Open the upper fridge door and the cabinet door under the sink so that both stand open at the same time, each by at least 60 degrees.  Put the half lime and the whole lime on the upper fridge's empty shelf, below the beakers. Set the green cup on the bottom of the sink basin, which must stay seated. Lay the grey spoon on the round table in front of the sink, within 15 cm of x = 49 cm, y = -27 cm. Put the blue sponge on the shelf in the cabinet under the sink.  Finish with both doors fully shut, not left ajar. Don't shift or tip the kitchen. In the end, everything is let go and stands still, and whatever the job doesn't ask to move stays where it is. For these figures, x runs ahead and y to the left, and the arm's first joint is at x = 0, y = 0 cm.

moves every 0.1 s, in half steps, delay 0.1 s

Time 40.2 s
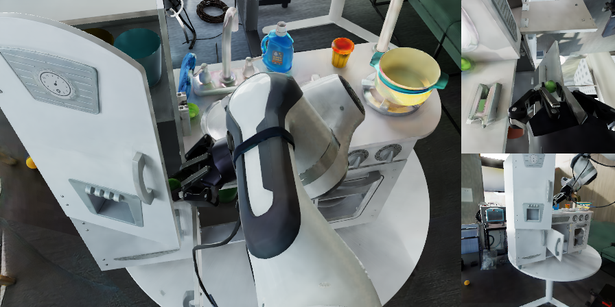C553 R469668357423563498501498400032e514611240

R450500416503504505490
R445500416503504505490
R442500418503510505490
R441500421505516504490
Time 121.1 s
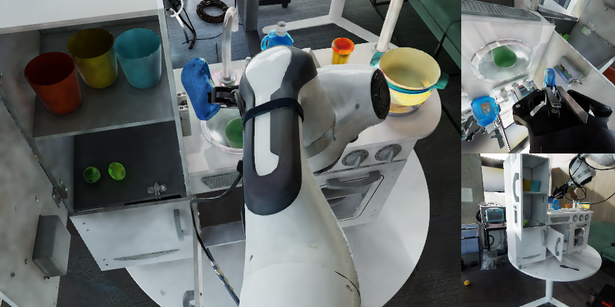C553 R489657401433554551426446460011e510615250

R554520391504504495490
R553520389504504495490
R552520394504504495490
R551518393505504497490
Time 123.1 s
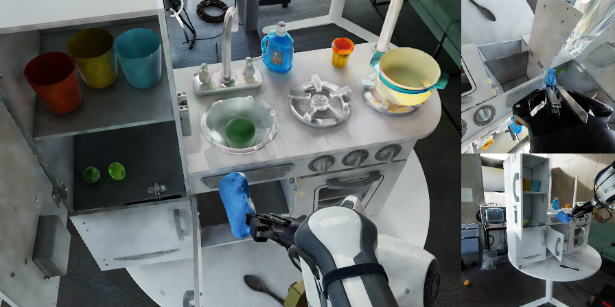C553 R505693355436552557424444466011e528610214

R531594506498510501490
R533598507498512501490
R533600507500512500490
R533594507500510500490
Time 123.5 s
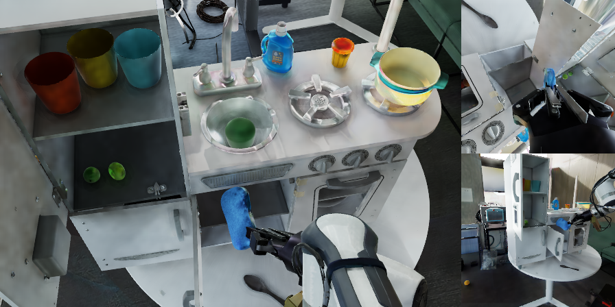C553 R505704356437551559424442469011e527610220

R533598507500510500490
R532598508499508503490
R529590507499508503490
R529590523497512504490
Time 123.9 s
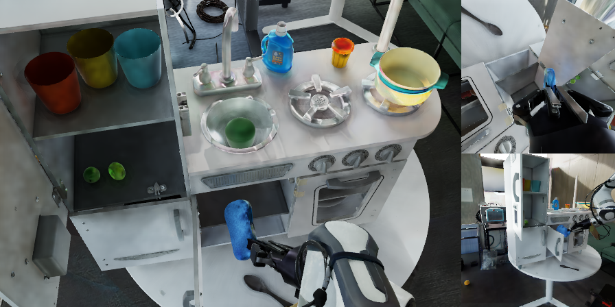C553 R506718356438551560424441473011e522610230

R526588538497516504490
R523578547499516503490
R520562571496520502490
R519546590496524502490
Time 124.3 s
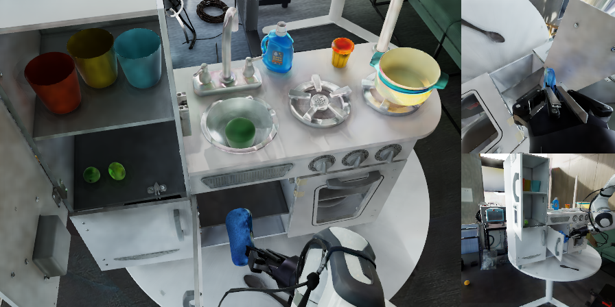C553 R505730360442550564425437481011e515612243

R518530595496524502490
R512522601495526503490
R510518606491530505490
R513514600490530503490e465532562
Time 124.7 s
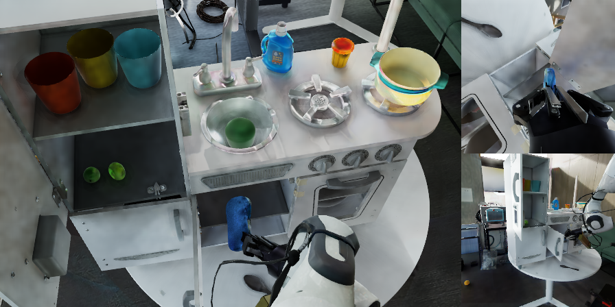C553 R503732371446549569426434489011e508615252

R515516603489532501490e465534562
R517514607490534503490
R525514600490532503490
R526518602490532503490
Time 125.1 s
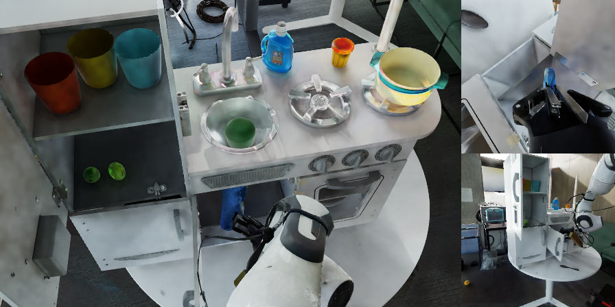C553 R499733386454550574427431502011e502620260

R528520601490532503490
R528520597492530502490
R529518575493524499490
R532522562495518498490
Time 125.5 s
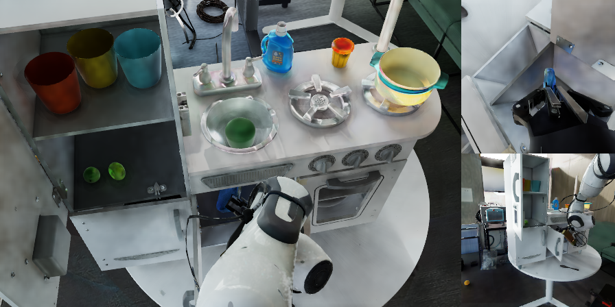C553 R497735396460551576430430510011e498625266

R534524554496514497490
R536522549496514497490
R536522544498512496490
R537516535498512496490
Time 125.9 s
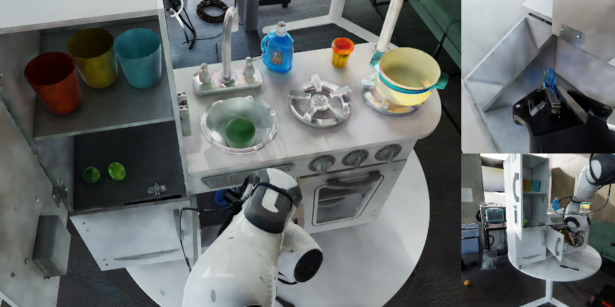C553 R496738402462552576430429513011e495629270

R537514530498510496490
R538512527498510496490
R537512530498510496490
R537512530498510496490
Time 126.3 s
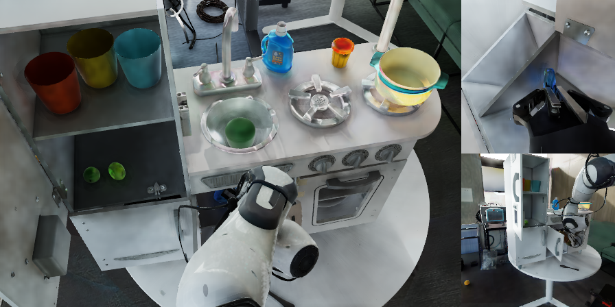C553 R496740404462552576430430514011e494631273

R537514530498508496490
R538512525498508496490
R538508520498508496490
R539504517498508496490
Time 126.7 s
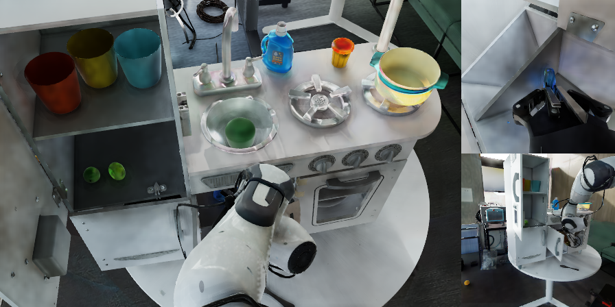C553 R496741406462553576430430514011e493632274

R539502513499508498490
R539502513501508497490
R538502511501508497490
R534502511501508497490
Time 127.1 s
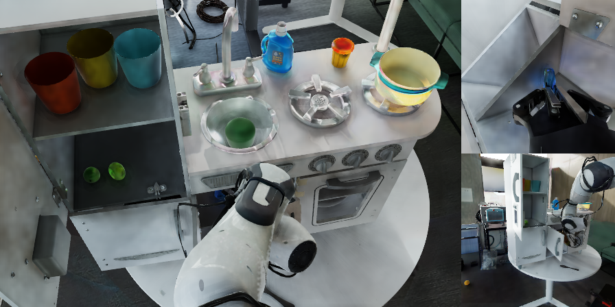C553 R498741407464553577430430515011e493633275

R523502508
R509502504
hold
hold
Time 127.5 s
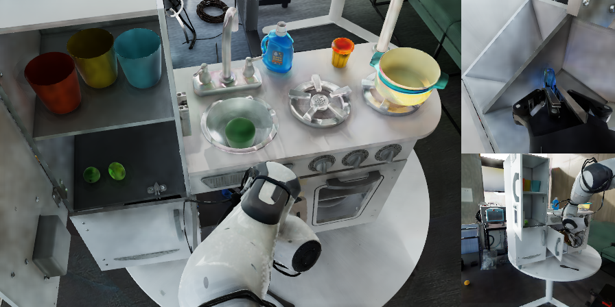C553 R501741408466553578430430517011e494634275

hold
hold
hold
hold
R501498497499498498525
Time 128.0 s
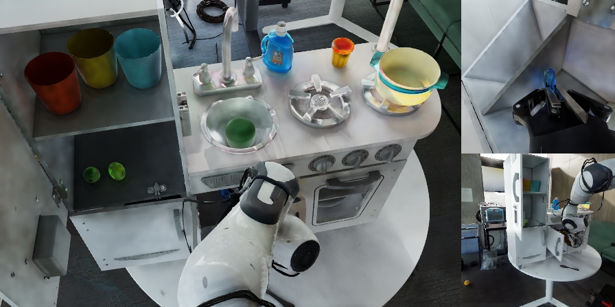C553 R500741408466553578430430517011e494634276

R501498497499498498525
R499498498499498498525
R499498498499498498515
R499498498500498500505
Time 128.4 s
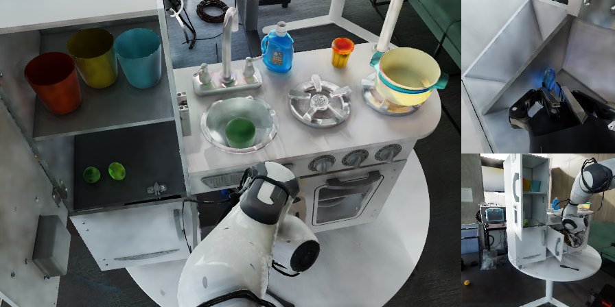C553 R500741408466553578430430517037e494634276

hold
hold
hold
hold
hold
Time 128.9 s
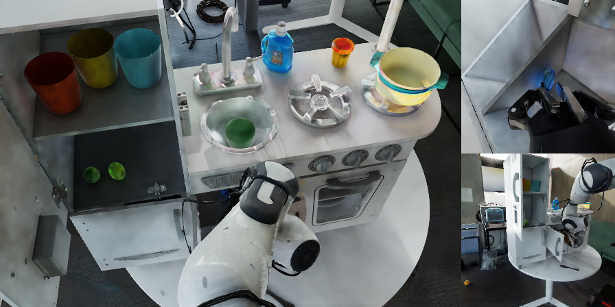C553 R500741408466553578430431517037e494634276

hold
hold
R511482474
R521464450500498500500
R527444415502492495500
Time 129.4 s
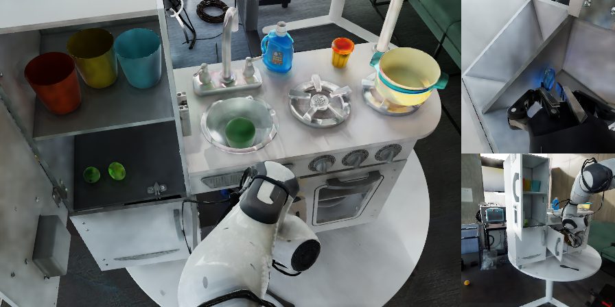C553 R502741407466554577429431517037e495632273

R530426388501484490500
R522418369504472482491
R513416361505464477491
R505418358508460473488
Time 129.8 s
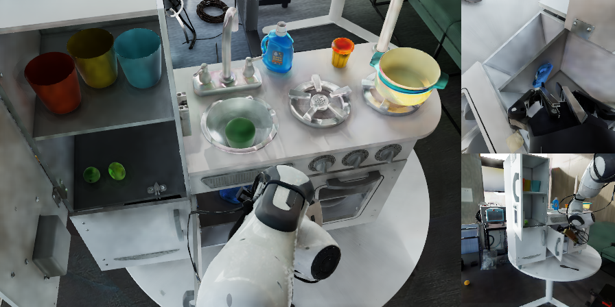C553 R508730392462557573420440506027e502622261

R500424359507458471494
R488424365505458468490
R477420374504458466494
R452412392503460464490
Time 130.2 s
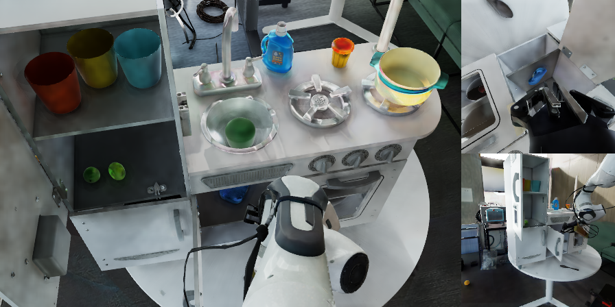C553 R508720376459564565411457486016e511613244

R433408407501462463495
R418404417499466464490
R411404423498468462495
R413420429498476467490
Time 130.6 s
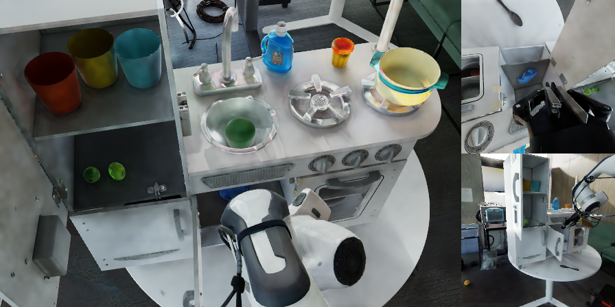C553 R498708367460573556409474469006e518609230

R423436430495482471495
R439456438496488475500
R441476441493492479500
R436492441491496480500
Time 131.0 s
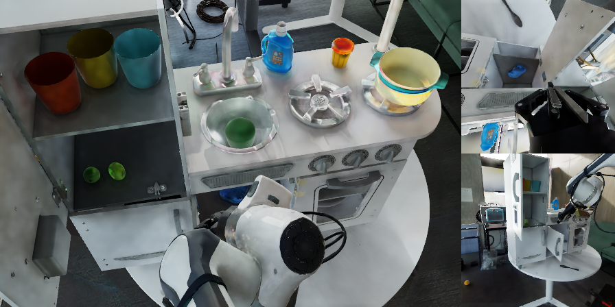C553 R486698360467578552409489459001e519609219

R436504446489498483500
R432512446488500486500
R431516444486502487500
R438516449486504487500
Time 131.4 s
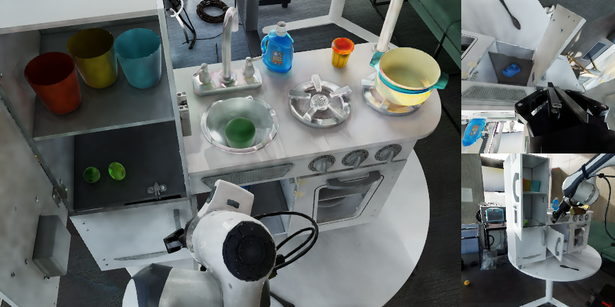C553 R472698353474583549410498456001e515608215

R453542455487504489500
R468566463488506491500
R484576470490506494500
R521578480494508497500
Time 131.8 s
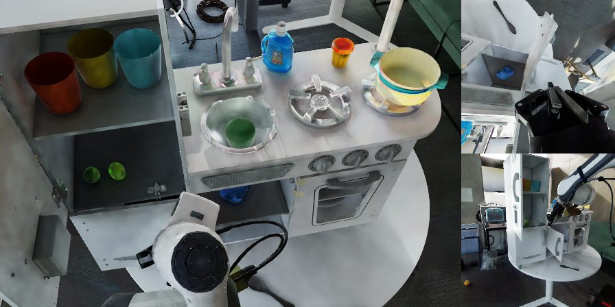C553 R465703348477586546410500456001e512608214

R551574486497510499500
R556558490500510500500
R573538492501508502500
R583522494502506504500
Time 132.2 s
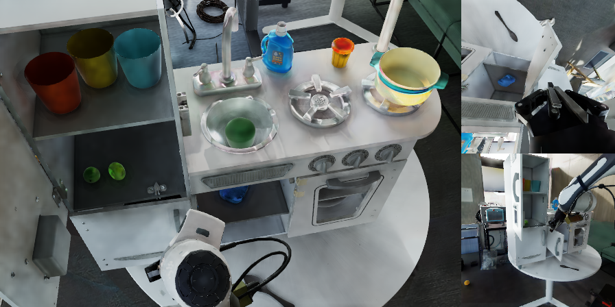C553 R471711346480586547409502459001e512608215

R586510494503506505500
R590504499503508505500
R590502501503508505500
R580502504503506505500
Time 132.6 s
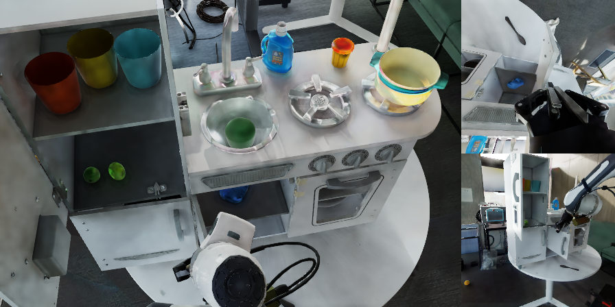C553 R485712348481585549408502462001e514608215

R581502515504506507500
R580504525506506506500
R572504527506506506500
R569506542505508504500
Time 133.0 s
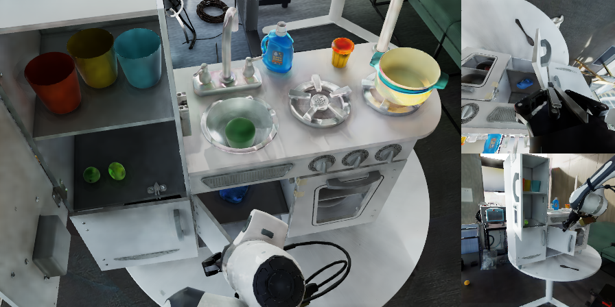C553 R498712350482583552407502465001e517609216

R566506558503508505500
R558508564503508505500
R555510580503506505500
R551512590504506503500
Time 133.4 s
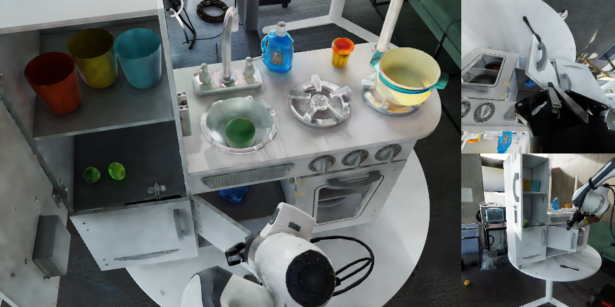C553 R507711356482582555405500468001e518609220

R546512589503506501500
R539514597503508501500
R533514598503508501500
R527514595503506501500
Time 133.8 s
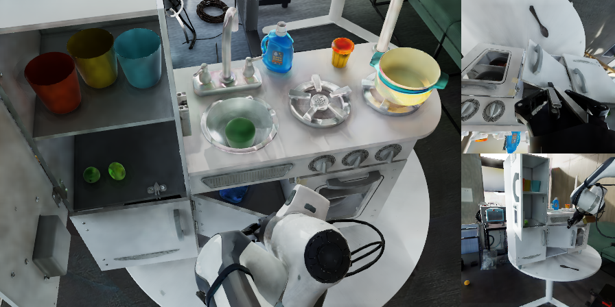C553 R514711369483580558404501471001e516609231

R519514576
R511514567501504502500
R506512556
R503510551
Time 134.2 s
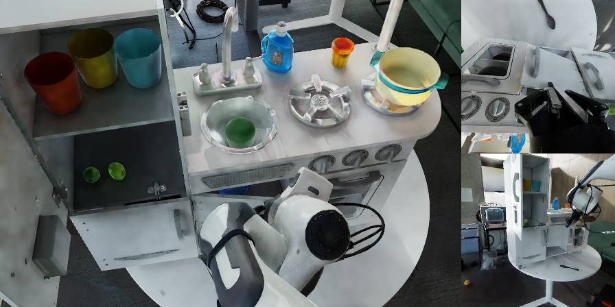C553 R516711377485579559404502473001e513611238

R502510545
R500510538
R501510527
R500510525498500505500
